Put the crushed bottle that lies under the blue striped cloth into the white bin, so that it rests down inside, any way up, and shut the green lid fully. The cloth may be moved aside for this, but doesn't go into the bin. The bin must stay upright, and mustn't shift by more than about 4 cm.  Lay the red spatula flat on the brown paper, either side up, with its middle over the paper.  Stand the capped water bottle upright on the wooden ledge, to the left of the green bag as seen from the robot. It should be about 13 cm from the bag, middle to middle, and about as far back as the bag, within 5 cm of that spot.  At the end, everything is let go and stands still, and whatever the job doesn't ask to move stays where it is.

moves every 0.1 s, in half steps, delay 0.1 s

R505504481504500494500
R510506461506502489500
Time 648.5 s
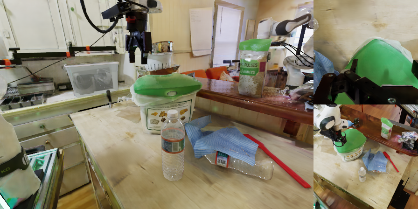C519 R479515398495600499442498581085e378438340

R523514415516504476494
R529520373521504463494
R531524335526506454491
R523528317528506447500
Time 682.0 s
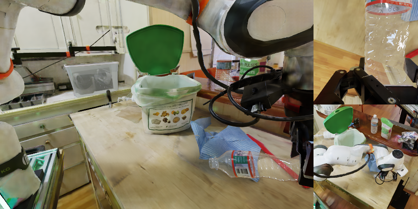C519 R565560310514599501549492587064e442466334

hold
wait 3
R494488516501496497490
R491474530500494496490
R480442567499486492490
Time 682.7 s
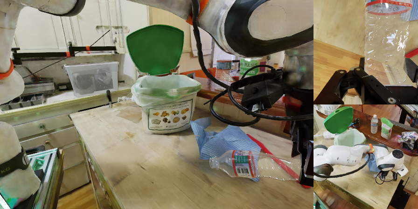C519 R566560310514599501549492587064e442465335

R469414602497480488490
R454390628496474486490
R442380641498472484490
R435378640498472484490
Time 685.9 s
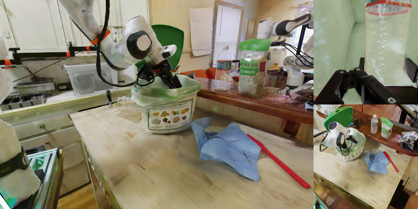C519 R521551423549586517465501594064e407443354

R496508500505498496490
R494502502506498498521
R493498503506498498521
R493498503506498498521
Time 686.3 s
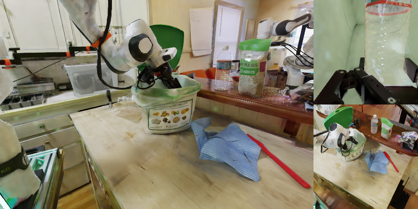C519 R521553423549586517465501594067e408444355

R493498503506498498514
R492500501504498498505
R492500497
R494498496
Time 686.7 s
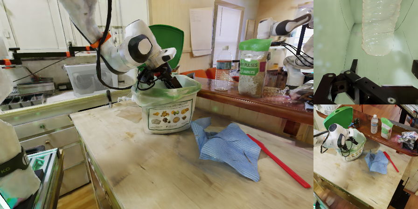C519 R521553424549585519464500593085e408444355

R497496497
R497496497
R498494496
R498496496
R498496496
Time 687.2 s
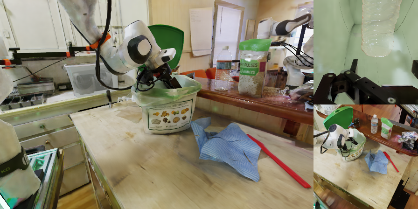C519 R520553424550585520464499593085e408443354

hold
hold
hold
hold
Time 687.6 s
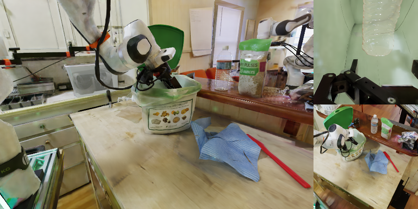C519 R520553423550584520464500593085e407443354

hold
R500482500
R498464501
R498426501
R497394497
R497370497
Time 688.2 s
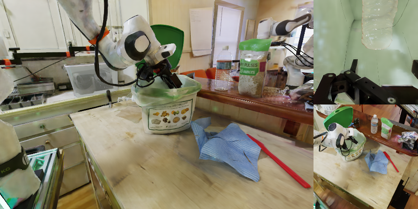C519 R520545423550584521464498593085e403442353

R497358497
R494352496
R491352495497502503500
R485346491498504505500
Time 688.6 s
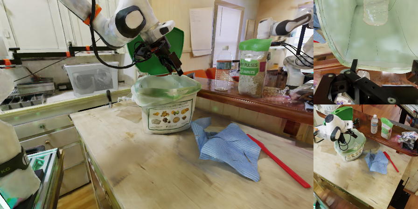C519 R520526422550584520464499593085e393439350

R480342489496504506500
R477336486497504508500
R474334485497506508500
R469334489498506510500
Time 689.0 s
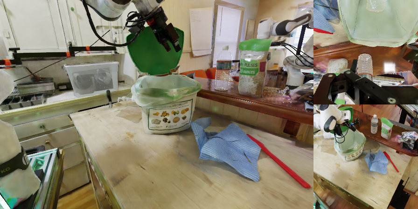C519 R516502419549585518467500594085e383438347

R468338490498506510500
R461358505498506510500
R456378519499508509500
R445422549500508511500
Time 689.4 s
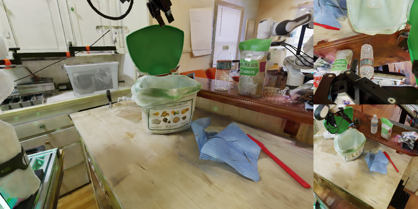C519 R509478417547587515469501595085e377438346

R437458572500510511500
R444488599500510511500
R455502614499512509500
R478508609499512507500
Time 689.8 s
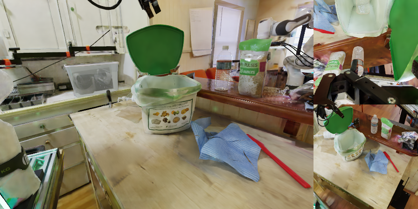C519 R497471428543589515469499595085e376438347

R502508599498514505500
R520506574497512503500
R528502556499512503500
R531496533498510501500
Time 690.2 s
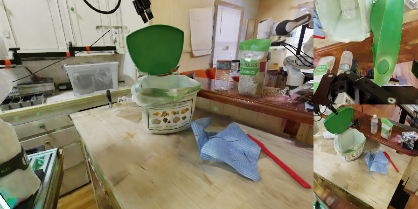C519 R491473443541590514471499596085e380438350

R528494516498510501500
R526492506498510501500
R523492503497510499500
R523492503497510499500
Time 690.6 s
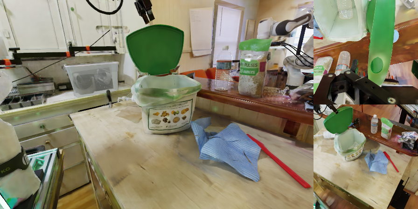C519 R492474445540590513472499596085e384438352

R520494502497510499500
R519496505500508500500
R515498505
R509498501
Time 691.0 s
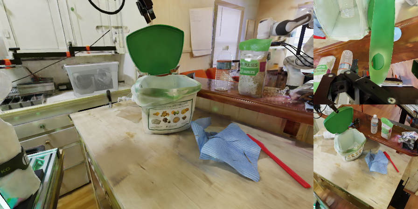C519 R494473446541590511475499597085e386439353

hold
hold
R497498497
R497500497
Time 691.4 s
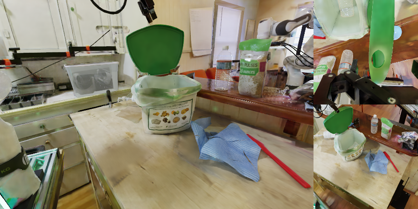C519 R496473446541590511476499597085e388439353

R497500497
R497500497
R498500496
R498500496
R498500496
R497500497
R506520500
R516538502
R529564503
R542582506
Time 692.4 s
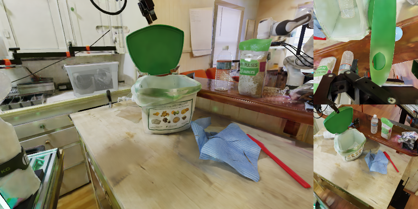C519 R496475445541591510476500597085e388439353

R546580485
R544570460506498500500
R541556427516498506500
R533546404527496513500
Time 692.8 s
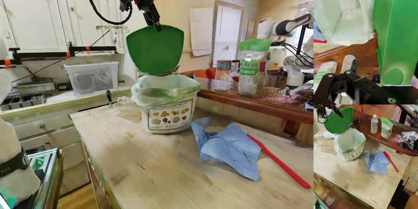C519 R502486442540591510477499597085e389439353

R521540396539494521500
R515538396545494525500
R507544408550492527500
R505548420552492526500
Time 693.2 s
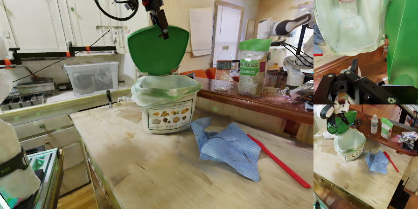C519 R506493427527593526478479595085e386438348

R507560428555490527500
R506568432557490528500
R506580437561486531500
R508586442563484532500
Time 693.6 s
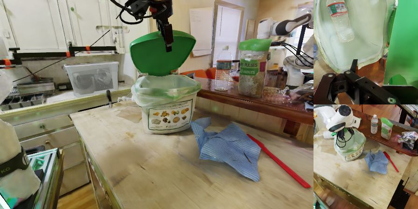C519 R507503413507583555481447583085e388438344

R513594449568482532500
R518600455569480530500
R522600465563482526500
R526596474559482521500
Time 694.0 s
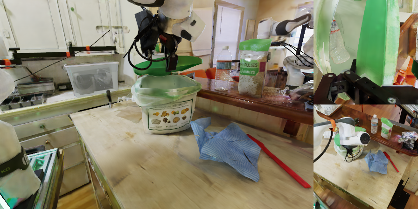C519 R505518404487560579487420559085e400440343

R527584487545488514500
R531572496532492508500
R535554490520496500500
R535538479512498497500
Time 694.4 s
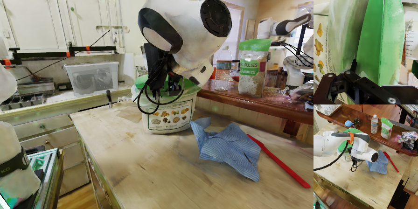C519 R505531401478546586491411545085e413445344

R541522453509500496500
R544514429509502496500
R542510428507502495500
R535512438505502496500
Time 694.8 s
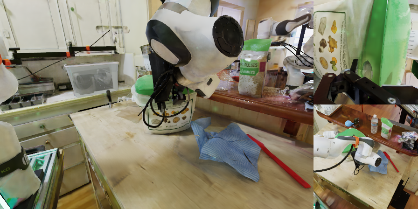C519 R508535395478543587491410542085e419447343

R526510463
R518508481
R515508494
R513506495
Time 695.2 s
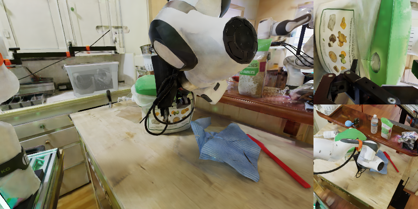C519 R510536389479542588492409541085e421448342

R511506495
R509506496
R507504495
R505502496
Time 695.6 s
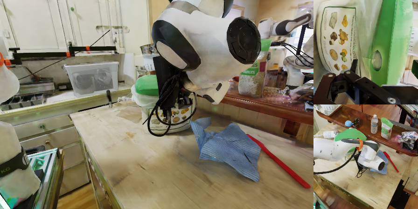C519 R512536389479542588490409541085e423449342

hold
hold
hold
hold
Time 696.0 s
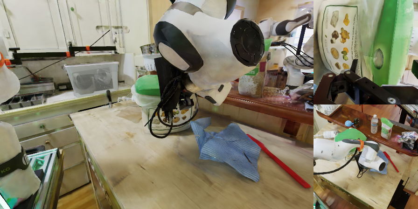C519 R512537389479542588490409541085e423450341

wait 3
R502492484
R506482467
R525480442498498494500
R546482424495494489500
R577500416490488476494
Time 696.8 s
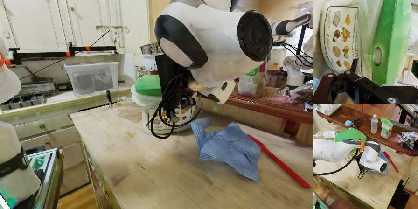C519 R514534382479543588487410542085e425451340

R604522417485482465494
R624544424480476457490
R638558431477472451495
R649566431475470445490
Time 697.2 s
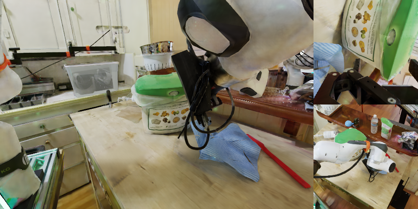C519 R526536371481553583469417546075e431455338

R657568430473470442495
R661568428473468440491
R663566427473468440495
R663566427472468438490
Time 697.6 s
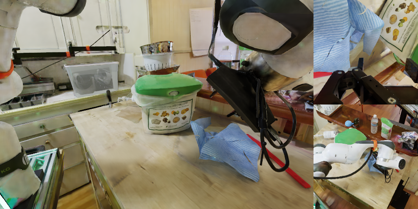C519 R546544360487567573440436548065e443467336

R663568429472470438494
R659570434472470438491
R655570440473470440495
R637570449477472445494
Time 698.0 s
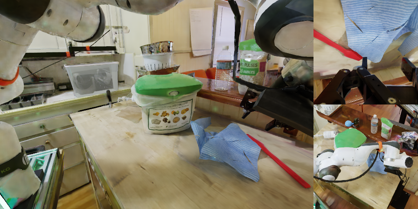C519 R569555346501580560416468544053e453483333

R621570458478474448500
R593572474481478456500
R570572486484482461500
R548560500487486469500
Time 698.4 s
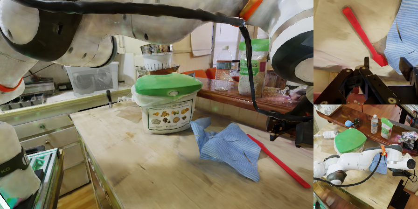C519 R583566339512584553407491535051e458494331

R533546506490488476500
R519528509493492483500
R512514512494496490500
R508508514495498493500
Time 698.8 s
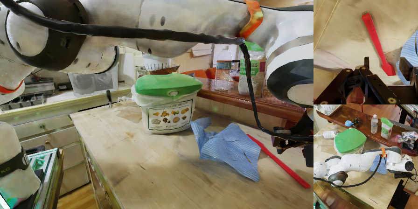C519 R586571338517584551405501531051e459497331

R506506515
R504506516
R504506514
R501504513
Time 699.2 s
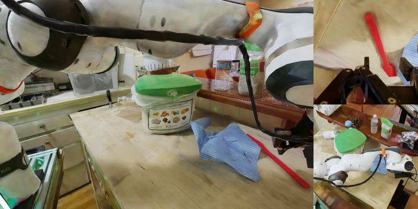C519 R587571338518584551405502531051e459497332

R498500510
R496496502
R495492498
R496494495
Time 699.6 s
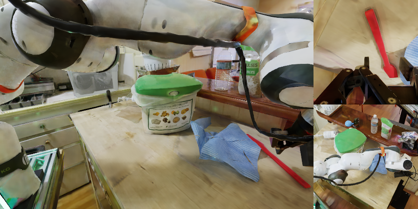C519 R587572340519585550405503530051e459496333

R497496497
hold
hold
hold
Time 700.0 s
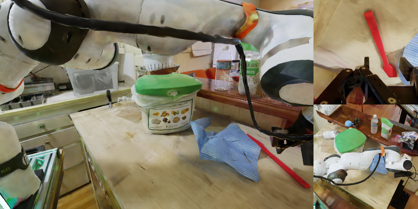C519 R587571339519585549405503531051e458495333

hold
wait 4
R504514505
R507528512
R509550520
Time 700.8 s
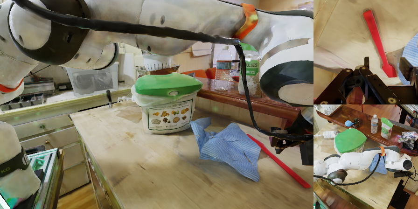C519 R587572340518585549405503530051e458495333

R514568529
R515570531
R517564530
R518548523
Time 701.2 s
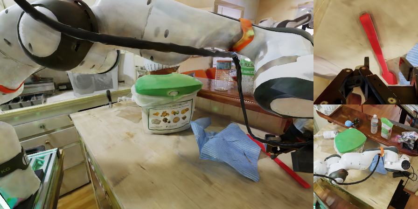C519 R587581344517586548405502530051e460498335

R520532517505502496500
R521522513505502496495
R522516510505500496495
R521510509505500496500
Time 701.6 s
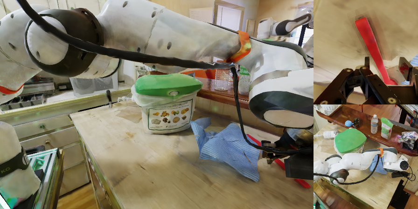C519 R587585345517586548405502531047e460500336

R520508507505500496500
R518506507505500496500
R518504506505502496500
R518504506505502496500
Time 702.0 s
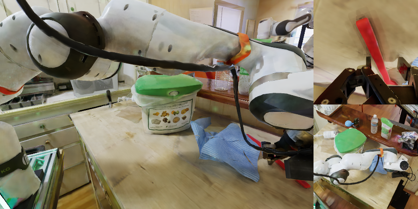C519 R587586346517586548405502530045e460502336

R515502505
R513498501503500497460
R510496498502500499460
R506496498502500499460
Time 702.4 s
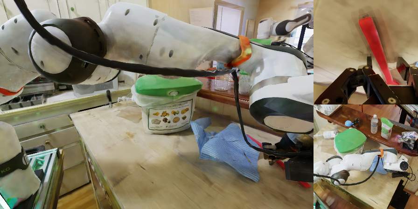C519 R589586346519585550405503531033e461504335

R500498500501500502467
R494500502501500502477
R493500503499500503479
R493500503499500503479
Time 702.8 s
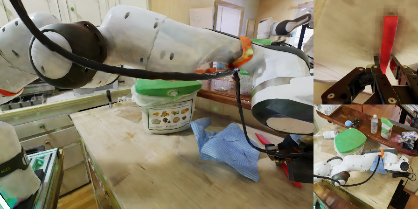C519 R590586346520584550405504531021e461505335

R493500503499500503479
R493500503
R493500503
R493500503
R493500503
R493500503
R494500500
R494500500
R495500498
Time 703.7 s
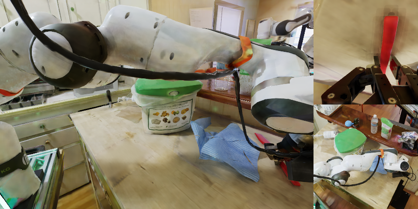C519 R590586347520584550405504531021e461505335

R494500496
R496500495
R498500494
R500500494
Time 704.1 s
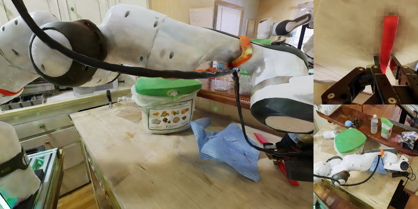C519 R589586347519584550405503531021e461504335

R500500494
R502500495
R502500495
R503500497
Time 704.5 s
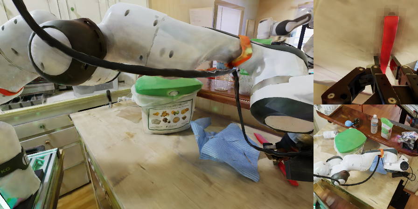C519 R589586347519585550405503531021e461504335

R503500497
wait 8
R503484497
R502468495
R494454466
R485442439
R473434414
